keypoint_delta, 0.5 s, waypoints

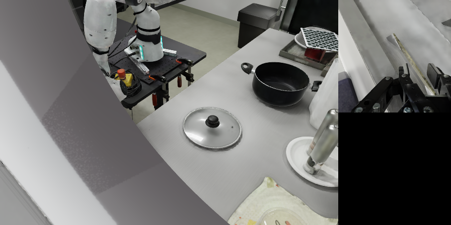R -476 845 887, -84 55 -1, 55 82 -15, 31. Camera 783, 0 67 75, 100 0 0

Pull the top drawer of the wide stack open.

R489516495501499493494492490
